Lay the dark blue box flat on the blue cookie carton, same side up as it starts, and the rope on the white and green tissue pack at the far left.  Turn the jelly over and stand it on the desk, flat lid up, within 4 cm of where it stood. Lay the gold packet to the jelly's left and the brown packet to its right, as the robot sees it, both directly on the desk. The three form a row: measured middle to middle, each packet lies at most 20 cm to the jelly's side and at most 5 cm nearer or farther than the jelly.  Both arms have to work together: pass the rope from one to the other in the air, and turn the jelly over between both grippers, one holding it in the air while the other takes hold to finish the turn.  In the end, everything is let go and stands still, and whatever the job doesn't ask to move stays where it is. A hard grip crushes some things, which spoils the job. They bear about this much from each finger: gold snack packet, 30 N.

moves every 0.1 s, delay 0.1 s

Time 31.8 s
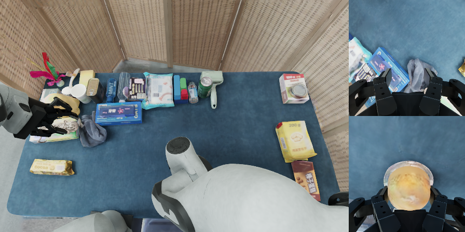C567 R511707251514591461593501537063e540549226 L410651305536593504432530433055e436548203

R495437509479491519490 L548486481510521511500
R494433516476491523490 L547485481511520511500
R493435521475491524490 L548485482511520510500
R492440522474490524490 L549484482511520510500
R489445523473489523490 L550484482511520509500
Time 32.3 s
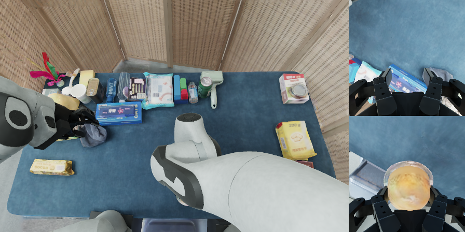C567 R508690252500579439584533543063e545548223 L428646300530595506417530453055e441554185

R487450524472489523490 L551484483511520509500
R484457528470488522490 L552483482511520508500
R483461532469488522490 L553483483511520507500
R482464536468488522490 L554482483511520506500
R481465540468488522490 L555482483511520505500
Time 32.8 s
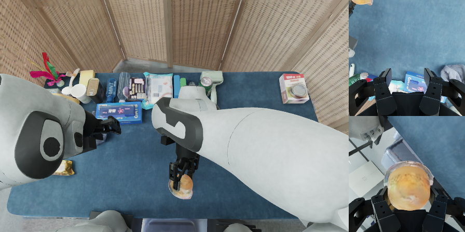C567 R501671259490550414559572536063e542554238 L450640293523597511404524483055e438564168

R481465542469488521490 L555483483511520505500
R481463544469487522490 L555483483510520505500
R481461544469487522490 L554483484510520505500
R481459544469486522490 L553483485510520505500e483513487
R483459544471487521490 L548483488509518504530e487509492
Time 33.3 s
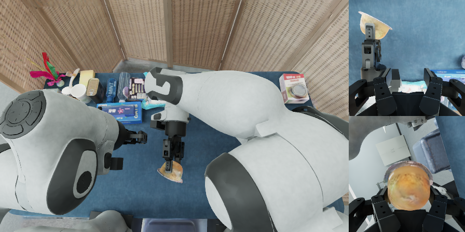C567 R494662269494517402533593514063e535569259 L468636287520597516402519508055e431571160

R485460545472487521490 L544483491509516504530
R490465540477489517490 L537484495508513503529
R495470535482491513490 L532485496507511502517
R502477527489493507490 L523488499505507501500
R507480520494495503490 L515490500503504500500
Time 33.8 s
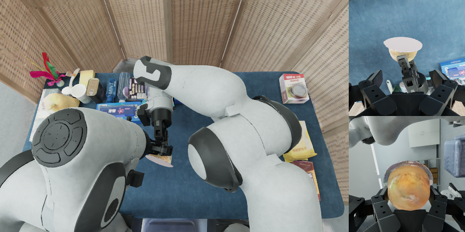C567 R486654279505488401509599488063e530589274 L481633283518596521404512526085e427573157

R509481515497497501490 L510492502502502499500
R511480512498498500490 L508493503
R511479510 L507493503
R511479509498498499490 L507493503
R509483508 L507494502
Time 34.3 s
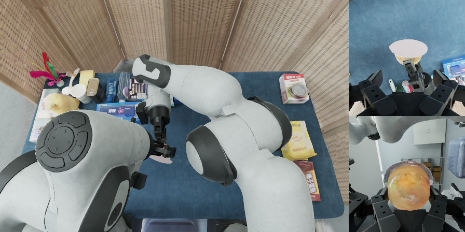C567 R486653282508484402506599485063e530593277 L482632283519596522405512528085e427573157

R506489505 L505496501
R503494502501498497490 L504499501
R501498499 L502501500
R500500497 L501502500
R500501497
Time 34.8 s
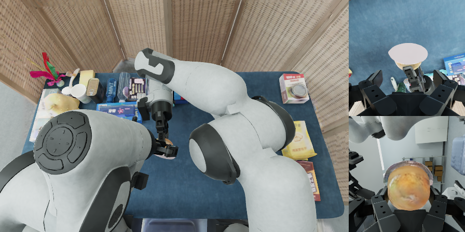C567 R487649284508483402507598484063e531593277 L484630283519595523405512529085e427573157

R501501497
R502502498
R502502498
R501501498
R501501498
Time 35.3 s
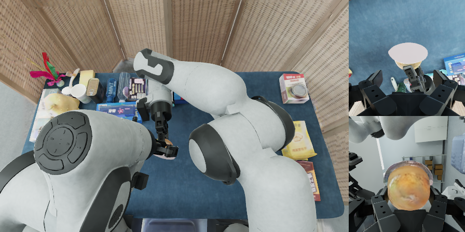C567 R487649284509483402508598484063e531593277 L484630283519595523405512529085e427573157

hold
hold
hold
hold
hold
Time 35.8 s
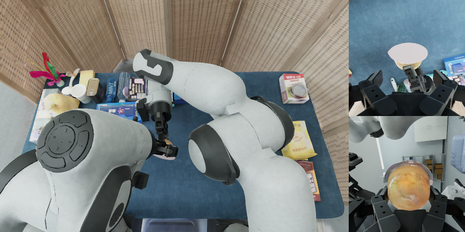C567 R487649284510483402509598484063e531593277 L484631283519596522405512529085e427573158

hold
hold
hold
hold
hold
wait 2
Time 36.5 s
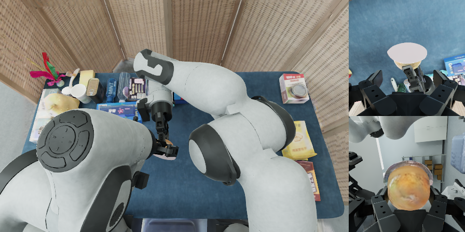C567 R488649283509484402508598484063e531593277 L484631283519596522405512529085e427572158

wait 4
L502511503
L503523506
L505533508
L505540508
L505538507
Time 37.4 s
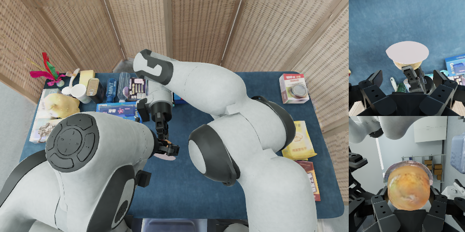C567 R488649283509484402508598485063e531593277 L485635285520595523405513528085e427571159

L505534507
L506530506
L506528506
L506527506
L505527506
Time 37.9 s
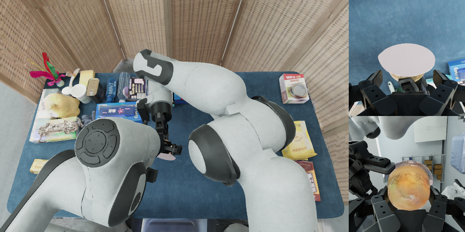C567 R488649283509484402508598485063e531593277 L487646287519595523405513527085e428566165

L503520504
L502513502
L501506501
L500503501
L500501500501503501500
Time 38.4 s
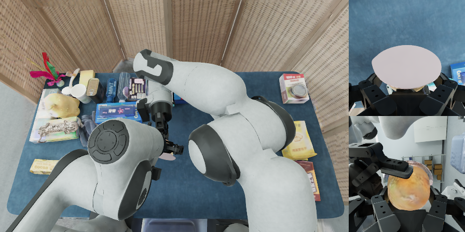C567 R488649283509484402508598485063e531593277 L488652288519596522404513527085e430562169

L500501500501503501500
L500501500501502500465
L499501501500501500465
L498500501500501500466
L498501501500500501481e505502497
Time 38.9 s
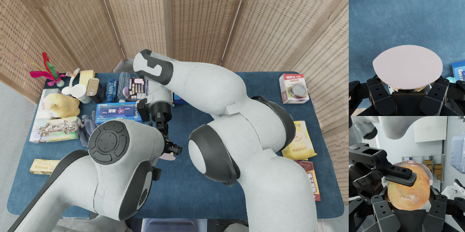C567 R488649283509484402508599485063e531593277 L488652288519596522405512529064e430562169

R498498500 L498500501500500500490e505502497
R498498500 L498500501500500500490
R498498500499500501522 L498500500500499500490
R498497500499500501522 L498500500
R497500515499500501522 L498499500
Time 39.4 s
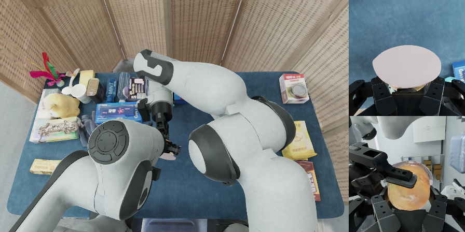C567 R488650283509485402508599485067e531593277 L488652288520596522405513530060e431562169

R495503530499501501514
R508510549502503496500 L500497500
R523515563504505492500 L501497498
R549519552508509485500 L505502494495498499490
R572521536511512480500 L507506491490495498490
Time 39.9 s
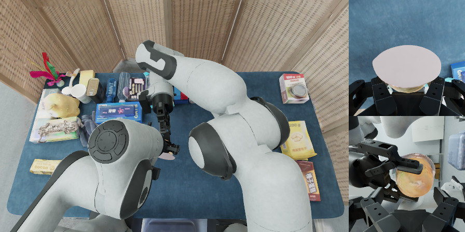C567 R490649293508487401510599488084e533597279 L487653288519596522405512529060e432562169

R588519517513513476500 L512513486482489496490e512485522
R592514503515513475500 L517518483475484494490e515477536
R591509493516513474500 L522523482470481493490
R590505487517512474500 L525527483467479493490
R589505484517512474500 L527530483465479493490
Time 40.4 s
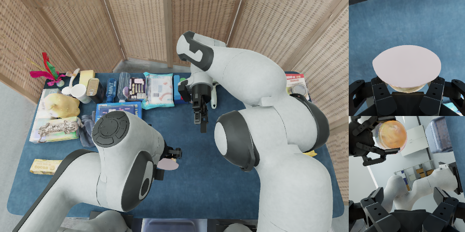C567 R522655302492501400535594498084e547591279 L490658280523597502403523512060e434559174

R589506483517512474500 L527530483464479493490
R588511481517512474500 L527530482463479492490
R588515480517513473500 L526529482463478492490
R587520476517513473500 L525529482463478492490
R586523474517513473500 L524529482463478493490
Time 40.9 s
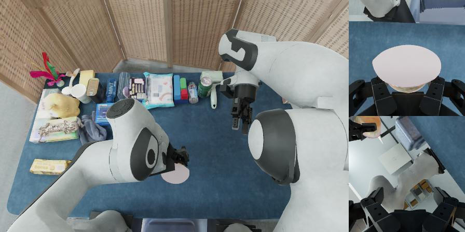C567 R556658298481525405562578509084e558575269 L498669271537589471408531478060e439550195

R584527469516513473500 L524529482463479494490
R582530466516513472500 L523529482462479494490
R579534462516513472500 L523530482462479494490
R576536460516513473500 L522531483462479493490
R572539456516513473500 L519533485462480493490
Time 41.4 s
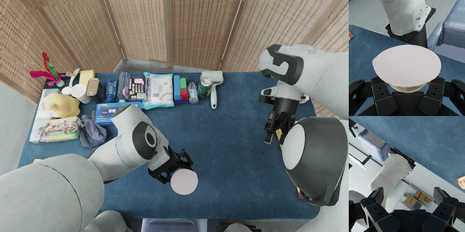C567 R591669288479552417586550510084e566564257 L506679262557565449422522441060e441547224

R569541454516513474500 L518534487461480493490
R567542452516512474500 L515538490468484495490
R566543452517512474500 L514542491474488496490
R564541453516512475500 L512549493483493497490
R561540455516512476500 L510556494490497499490
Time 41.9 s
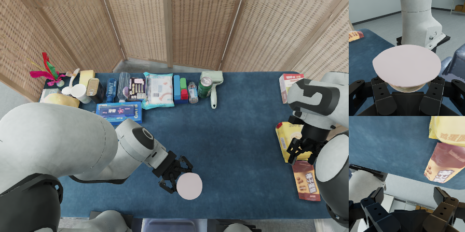C567 R618686272487572431598520503084e571559248 L511690257571541443437504423060e441554252

R550532463513511480500 L507555496494499500490
R539525471511509483500 L505552497495500500490
R523513483507506488500 L504543498496500501490
R512505493505503492500 L502536498497500501490
R505500499503502495500 L501526497
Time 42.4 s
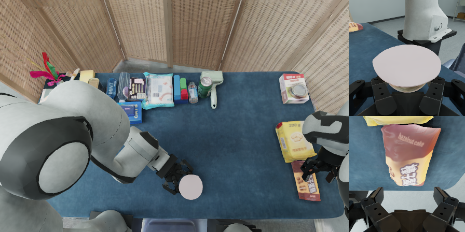C567 R632696261494580440600504495084e575557244 L512704257573538444438502421060e441565270

R503498501503501496500 L500518496
R503498501503501496500 L500513495
R503498500503501496500 L499511495499502502490
R502498499502501497500 L499509495
R500499498 L500507496
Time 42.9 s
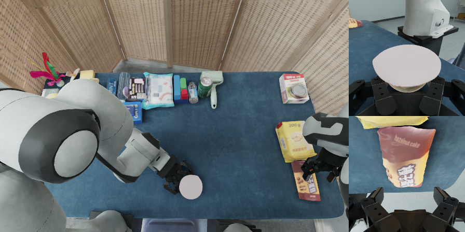C567 R633695262496581442600501494084e575557243 L513708256573538443438501422060e442569274

R500500498 L500505498
L500502500
R502501499 L499500501499500500525
R502501499 L498499501500500500525
R502501500 L498498501500500500525
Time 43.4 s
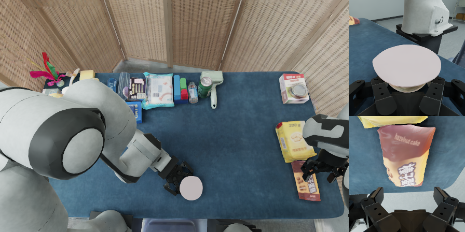C567 R632695262496582443600500494084e575556241 L513709256572538442437500422064e443570275

L498498500500500500516
L498498500
L498498500
L498498500
L498498500
L498498500
L499498499
L499498499
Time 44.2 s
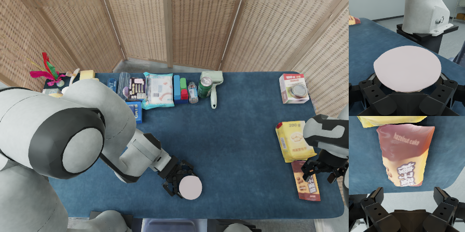C567 R632695261496582443600500494084e575556241 L513709256572538443438500422085e443570275

L499498498
L499498498
L499498498
L499498498
R500504488 L489496507
R499508476 L478494517
R498515457 L467491528
R495520441 L459488536
R492523443 L455484541500497503500
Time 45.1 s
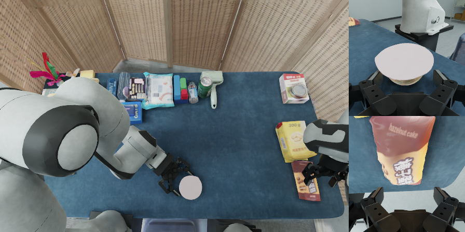C567 R634698254497581442600500495084e576556241 L505708261572538441436501423085e439568274

R490523453501500501500 L454481542501496504500
R490521471 L447474545502494507500
R492521484 L441468547502493509500
R495522492 L436462549503491511500
R497524495 L433459550504490512500
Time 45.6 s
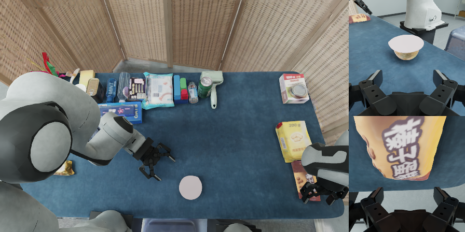C567 R632705242497582443600501495084e578556240 L487701275573542446441499419085e431563268

R498519496 L432459550504490512500
R498514496 L432459548504490512500
R497509498 L430463545504490512500
R498505499 L427467542504490512500
R498503505 L422473534504489512500
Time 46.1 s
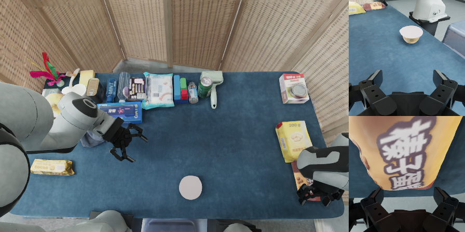C567 R632710241497581442600500496084e579559243 L460687292572556458452497413085e425553252

R498503510 L418477528503489512500
R499503514 L415484517503489512500
R499502516 L414488510503489512500
R498502517 L414495500503489511500
R498502516 L414500493503489511500
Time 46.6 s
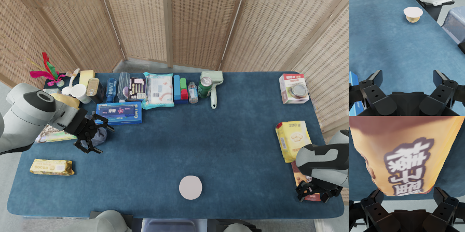C567 R632710245498583444600500497084e579559244 L424681298567569472466495406085e420550242

R497502515498503500500 L415506486504489511500
R497501515498503500500 L415510483505490512500
R497501511498503500500 L415511481506491511500
R497501506498503501500 L415512480506492511500
R497500503498503501500 L414512480505493511500
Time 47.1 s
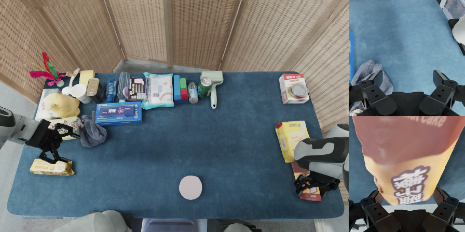C567 R632711250499583444600499497084e579560246 L395683290561578483479495402085e415550238

R497500501498502501500 L412514480505493511500
R497500500 L413516482504493511500
R497500501 L413519482504493510500
R497500501 L426519486502495509500
R498500501 L439519490501497507500
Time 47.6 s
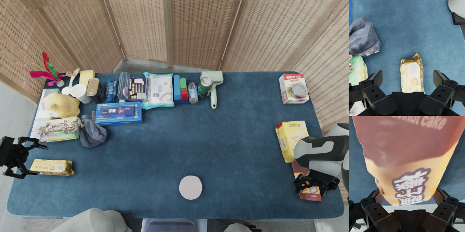C567 R631711250497582443600500495084e579560247 L365685280551586496492500400085e409551236

L460515498500500505500
L476512504499502503500
L486509507499502502500
L490508508
L491507507
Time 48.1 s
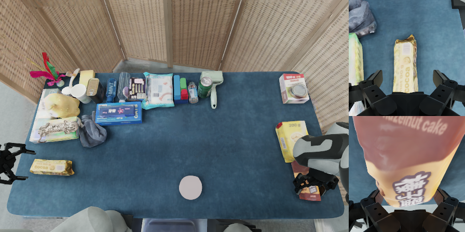C567 R631711250497582442600500495084e579561247 L355688277548588498496500400085e405553239

L491507507
L492506507
L494506505
L497504503
L499502501
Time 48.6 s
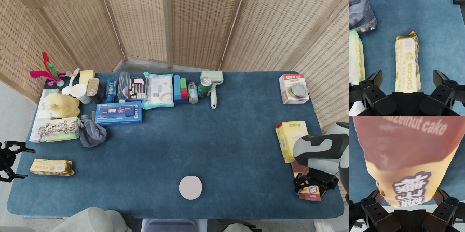C567 R631711250497582442600500495084e579561247 L353690279547588497494499400085e404554241

hold
L500497499
L501497499
L502497500
L503497501
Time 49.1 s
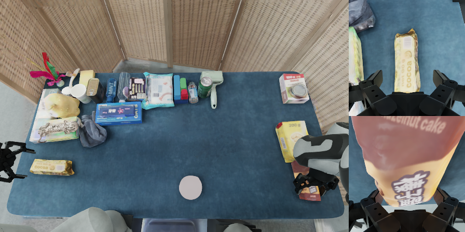C567 R631711250497581442600500495084e579561247 L352690278547588496493499400085e403554242

L503497502
L503497502
L503497502
L503497502
R500499500501500500480 L509510501
R500499500501500500480 L516522501
R499499500501500500480 L520532500
R499500500500500500484 L522537499
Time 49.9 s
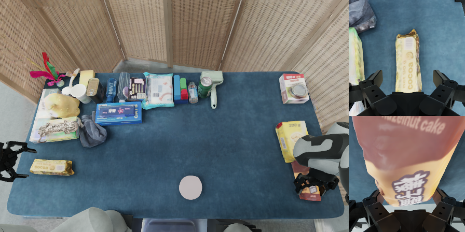C567 R631711250497582442600500495080e579561247 L354692279547588497494500400085e403554243

R498485500500500500460 L519539498
R497470500500500500460 L516538498
R478456500501500500460 L513537498
R459445501 L512535498
R434454500502498500490 L508527498
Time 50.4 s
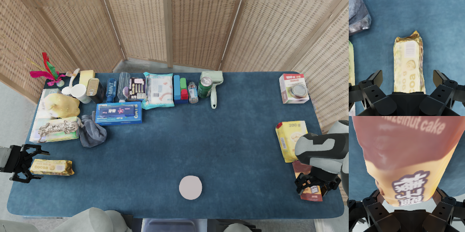C567 R628704251495581441600501494080e576557242 L361703279547588498494501400085e402556246

R416467497502498499490 L504520499
R406481494502498498490 L501514499
R404490492501498497490 L499510500
R405493492501498497490 L499509500
R407493494 L499509500
